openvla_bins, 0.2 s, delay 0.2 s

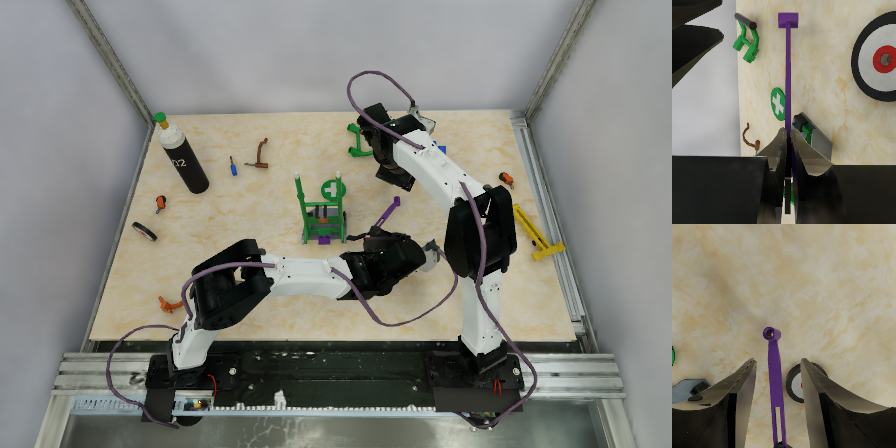R 158 -102 985, 38 5 92, 82 43 -36, 36. L 97 15 962, 25 -54 81, 16 84 51, 5. Camera 946, -4 -49 -87

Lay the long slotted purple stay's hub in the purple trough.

128 128 128 128 128 128 106 117 142 121 124 141 103 0
